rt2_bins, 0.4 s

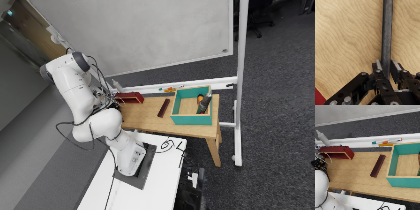R 305 371 -28, -8 -23 -97, -75 65 -9, 19. Camera -149 -564 700, 51 51 -69, 30 -86 -41

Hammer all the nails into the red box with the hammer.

0 127 128 128 128 128 128 159
